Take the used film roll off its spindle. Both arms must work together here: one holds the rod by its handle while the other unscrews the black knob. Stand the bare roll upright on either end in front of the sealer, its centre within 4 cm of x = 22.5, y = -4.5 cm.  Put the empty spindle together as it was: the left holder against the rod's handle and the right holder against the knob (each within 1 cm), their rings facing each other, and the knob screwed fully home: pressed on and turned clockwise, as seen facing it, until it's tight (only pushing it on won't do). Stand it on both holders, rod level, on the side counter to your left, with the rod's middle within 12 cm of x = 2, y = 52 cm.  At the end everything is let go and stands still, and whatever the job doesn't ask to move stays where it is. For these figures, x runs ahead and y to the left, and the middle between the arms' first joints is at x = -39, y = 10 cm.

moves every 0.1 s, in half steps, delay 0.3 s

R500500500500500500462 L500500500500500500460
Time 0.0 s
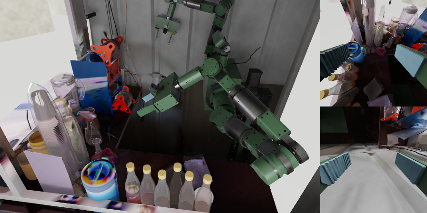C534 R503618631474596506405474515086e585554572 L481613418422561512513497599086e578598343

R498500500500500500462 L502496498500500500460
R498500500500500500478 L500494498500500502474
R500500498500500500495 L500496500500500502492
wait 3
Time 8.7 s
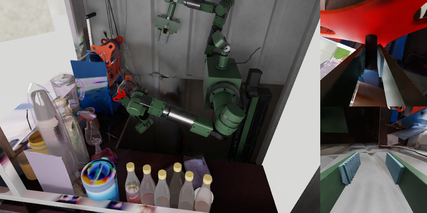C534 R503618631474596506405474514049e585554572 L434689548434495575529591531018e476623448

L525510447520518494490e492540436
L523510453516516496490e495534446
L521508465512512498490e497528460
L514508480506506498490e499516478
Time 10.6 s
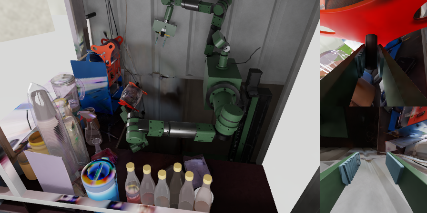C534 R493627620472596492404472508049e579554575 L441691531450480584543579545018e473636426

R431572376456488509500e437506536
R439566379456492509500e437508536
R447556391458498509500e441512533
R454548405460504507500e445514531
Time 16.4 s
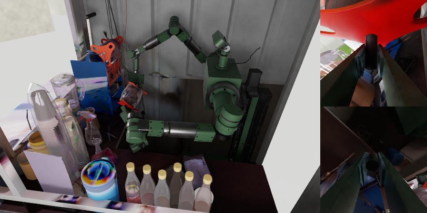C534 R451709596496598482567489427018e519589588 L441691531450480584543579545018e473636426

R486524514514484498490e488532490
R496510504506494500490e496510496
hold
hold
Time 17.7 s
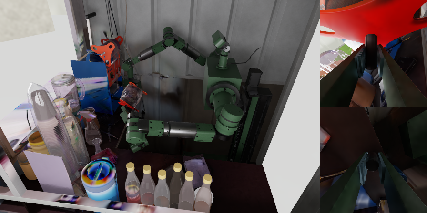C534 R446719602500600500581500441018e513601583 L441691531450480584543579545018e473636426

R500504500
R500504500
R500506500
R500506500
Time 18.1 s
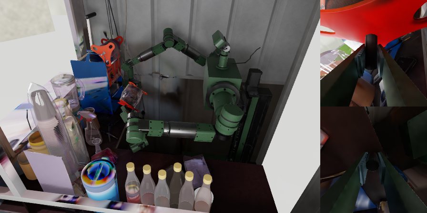C534 R446720602500600500581500441018e513603582 L441691531450480584543579545018e473636426

R502506500
R500504500
R500504500
R500506500
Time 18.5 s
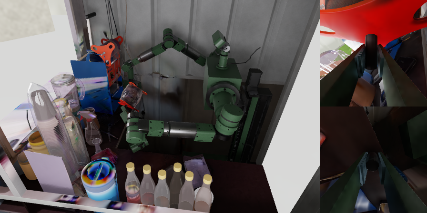C534 R447721602500600500581500441018e512603582 L441691531450480584543579545018e473636426

R500506500
R500504500
R500500500
hold
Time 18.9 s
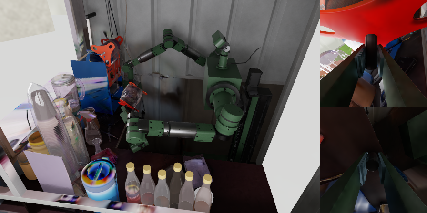C534 R447722602500600500581500441018e512604582 L441691531450480584543579545018e473636426

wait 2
R500500500500500500522
R500500500500500500522
R500500500500500500513
hold
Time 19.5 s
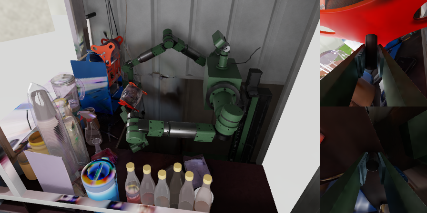C534 R446722602500600500581500441026e512604582 L441691531450480584543579545018e473636426

hold
hold
R500456500500500500521
R500410500500500500521
R496438500500500502507
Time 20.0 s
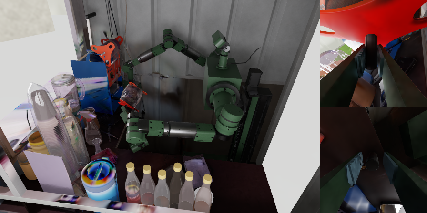C534 R446722602500600500581500441039e513602581 L441691531450480584543579545018e473636426

R498484500
hold
hold
hold
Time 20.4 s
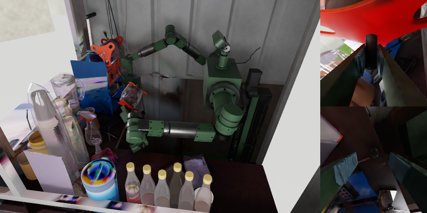C534 R446711602499600500581501441060e515598581 L441691531450480584543579545018e473636426

R504500498498502498500e500498502
R516496490492506498500e504488504
R527490477484510500500e514474506
R539482465476516501500e520462508
R547474453470522499500e526452511
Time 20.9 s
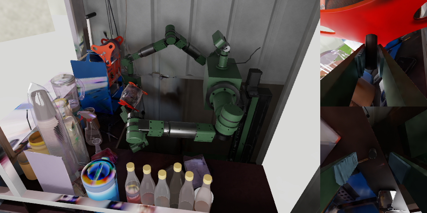C534 R448711601500600498579498439060e516596582 L441691531450480584543579545018e473636426

R551464445466524501500e532446513
R555454437462528503500e540440513
R552446431460530503500e546438513
R548436429458532505500e550438515
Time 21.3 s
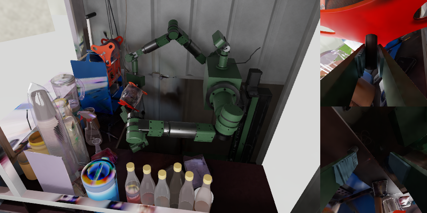C534 R458706591498597476570484430060e522587584 L441691531450480584543579545018e473636426

R544430431458534507500e556438515
R540426435460534507500e560440515
R535426443462534507500e560446513
R529426451466534507500e558450513
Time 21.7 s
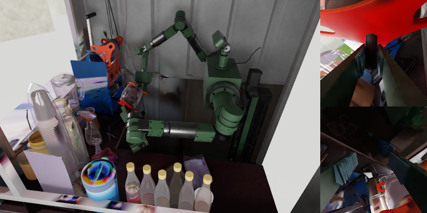C534 R469693576486585449552462424060e532574587 L441691531450480584543579545018e473636426

R525432461470530507500e556456511
R521440471474526507500e550464509
R518452480480522504500e542472507
R514466488486516504500e532480505
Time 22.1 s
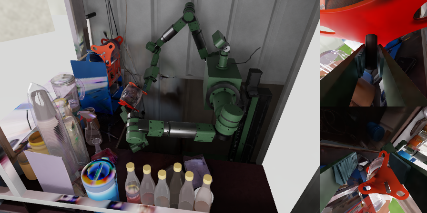C534 R476678565467568434536445425060e544564589 L441691531450480584543579545018e473636426

R508480494492508502500e518488504
R502492498e506496502
hold
hold
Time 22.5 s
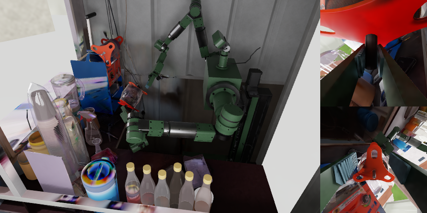C534 R479671562458559432529437428060e551559590 L441691531450480584543579545018e473636426

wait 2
R484518480e484510502
R459550441e452528505
R460556431502500498500e448532507
R483528464e476516505
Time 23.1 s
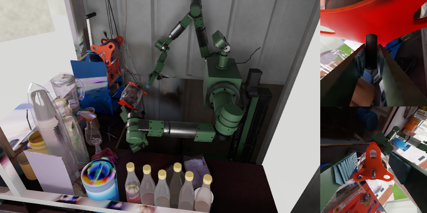C534 R478671560457559431529437428060e549560591 L441691531450480584543579545018e473636426

R500506492
hold
hold
hold
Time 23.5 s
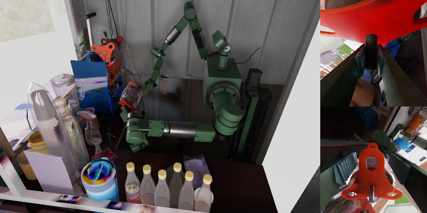C534 R473678551458560432529437427060e543563592 L441691531450480584543579545018e473636426

R500500500500500500460
R500500500500500500460
R500500500500500500460
R500500500500500500460
R500500500500500500460
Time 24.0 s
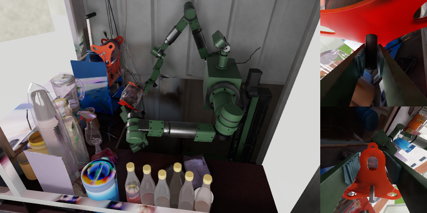C534 R473679551458560432529437427042e543563592 L441691531450480584543578545018e473636426

R500500500500500500460
R504494508
R510486516
R519472532e523476541
R525462543e533468551
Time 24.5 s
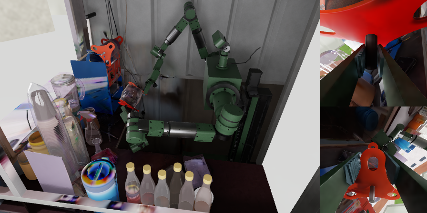C534 R473678552458560432529437427042e545562593 L441691531450480584543578545018e473636426

R533448555
R540440565
R523464539
R504488510
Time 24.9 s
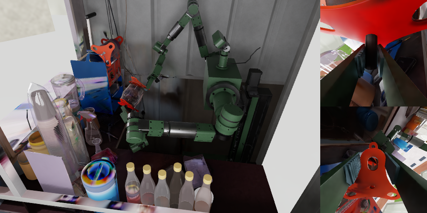C534 R479671561458560432528438427042e550557600 L441691531450480584543579545018e473636426

hold
hold
R496506504500500498490e492504500
R490524516504500492490e478510495
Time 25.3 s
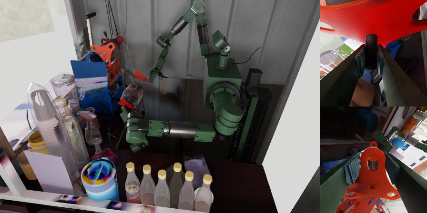C534 R481666566457560432528437427042e556554604 L441691531450480584543579545018e473636426

R485548532512502484490e462520485
R479568549517502476490e449530475
R476584567523504471490e435542470
R474596581527506469490e427552466
R474600591531508467490e425562462
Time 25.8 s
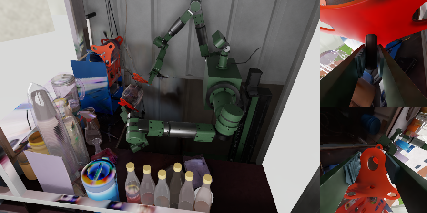C534 R478675572464569437520440423042e549558601 L441691531450480584543579545018e473636426

R478600601537508465490e427568460
R481594606541510467490e431572460
R478580605541510473490e439572461
R478566597541508477490e447572463
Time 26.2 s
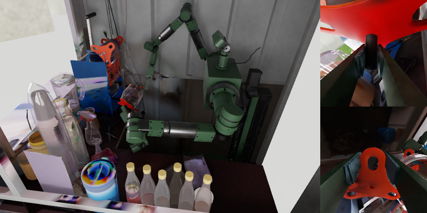C534 R472695592481589458501457410042e534570594 L441691531450480584543579545018e473636426

R478552585538508481490e457566467
R480538569532506487490e465556473
R483526550524504491490e478542481
R491514528514502496490e486526488
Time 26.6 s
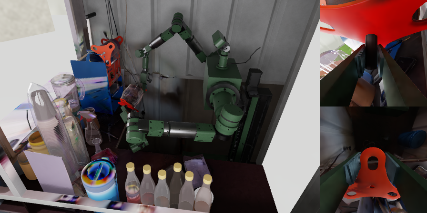C534 R467710613496599488488487402042e523584586 L441691531450480584543579545018e473636426

R498504510e496510494
R500502502
R500500500
hold
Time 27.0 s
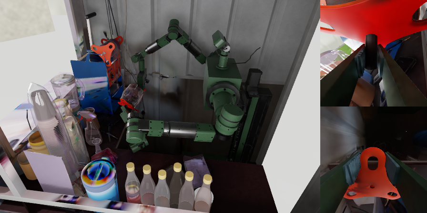C534 R465714620499600500486500401042e519591583 L441691531450480584543579545018e473636426

hold
R498518500e492512502
R498552500e480530504
R502556500e478532505
R504528500e490516502
R500506500
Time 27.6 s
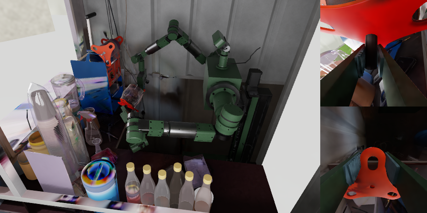C534 R464718620499600500485500401042e518593583 L441691531450480584543579545018e473636426

hold
hold
hold
hold
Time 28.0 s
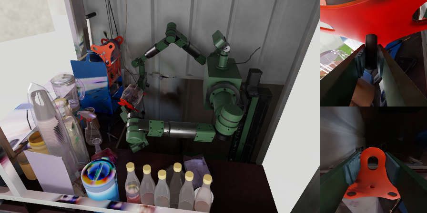C534 R465722620500600500485500401042e516596583 L441691531450480584543579545018e473636426

R500498500500500500520
R500498500500500500520
R500500500500500500514
hold
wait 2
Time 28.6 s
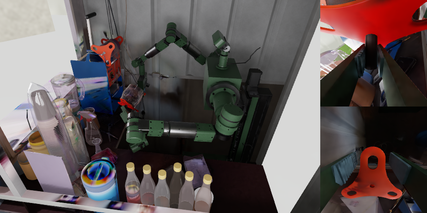C534 R465722620500600500485500401061e516594583 L441691531450480584543579545018e473636426

R500456500
R500412500
R498442500
R498486500e506484512
Re500492514
hold
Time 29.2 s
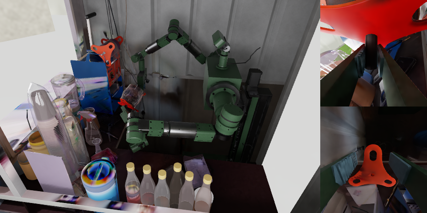C534 R464711620499600500486500401061e519590583 L441691531450480584543579545018e473636426

hold
hold
hold
hold
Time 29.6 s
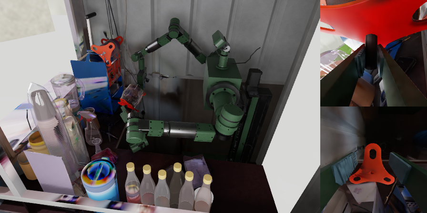C534 R465711620500600500486500401061e520589584 L441691531450480584543579545018e473636426

R502500496e500500500
R508502484494502500500e502496500
R515502468486504500500e504492502
R521502453480506500500e508488504
R525500439474508503500e510484504
R526496427470510505500e514480504
R524490419468512507500e516478504
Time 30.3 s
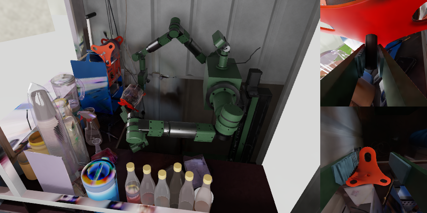C534 R467712614499600491483491402061e521587584 L441691531450480584543579545018e473636426

R520482414464514509500e518476504
R516474410462516511500e520474506
R508466412462518515500e522472505
R500456418464518517500e522472505
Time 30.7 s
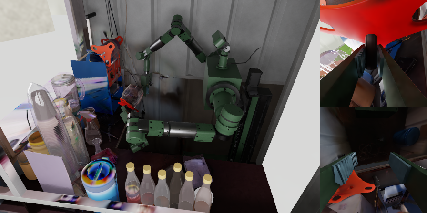C534 R473710596492594467476466409061e524583585 L441691531450480584543579545018e473636426

R494448424466520519500e524472505
R488444434468522521500e524474505
R485442446470524521500e522476505
R483442458472524521500e522478505
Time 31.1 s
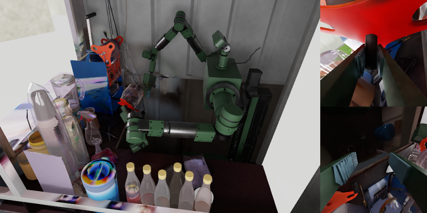C534 R473701578475580445470439426061e529577586 L441691531450480584543579545018e473636426

R481444470476522521500e520480506
R482446482480522518500e520480504
R484450492484522516500e520482504
R486458496488518514500e518484504
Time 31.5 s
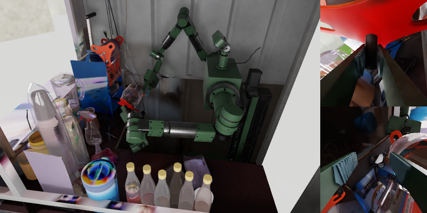C534 R470689569453561436471421446061e534572587 L441691531450480584543579545018e473636426

R488468500492514512500e514488502
R490476504494512508500e512490502
R496486502496508504500e508494502
R500494500e504498500
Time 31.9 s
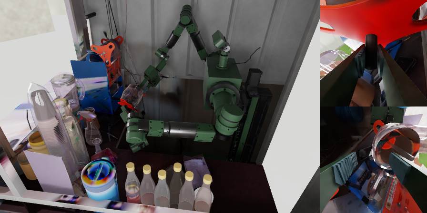C534 R467679568438549439474414457061e537569587 L441691531450480584543579545018e473636426

hold
hold
hold
hold
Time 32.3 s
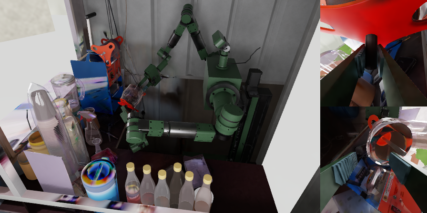C534 R466677568435547440474412460061e537569588 L441691531450480584543579545018e473636426

R479520476e484512502
R448554425e458536505
R450560413e454540505
R479528456e478520503
R498506490
hold
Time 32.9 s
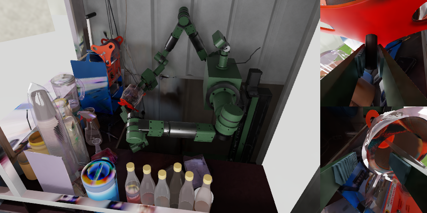C534 R459685556435547440474412460061e533572588 L441691531450480584543579545018e473636426

hold
hold
R500500500500500500460
R500500502500500500460
R500500502500500500460
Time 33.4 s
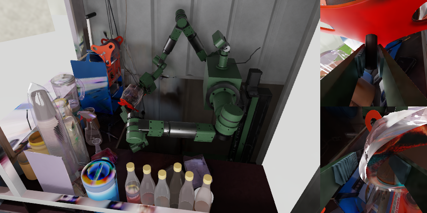C534 R458686555435547440474412460061e531574588 L441691531450480584543579545018e473636426

R500500500500500500474
R500500500500498500485
R500500500500500500485
R500500500500500500485
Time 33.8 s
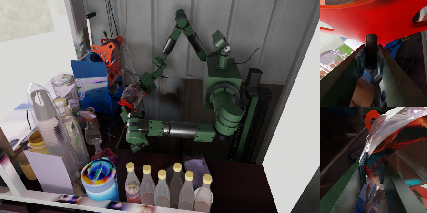C534 R458686555435547440474412459017e531574588 L441691531450480584543578545018e473636426

R500488498506500496490
R500476498514500492490
R504466504514500494490e543452537
R506464512512498494490e539454557
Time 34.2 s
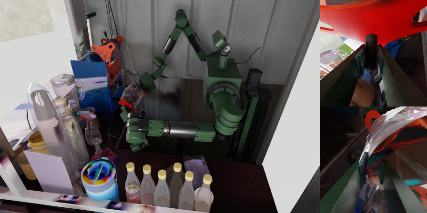C534 R458686555436549441472414458017e533572590 L441691531450480584543578545018e473636426

R517448530512500492490
R527434543514500492490
R531426551518498492490
R533422557522498489490
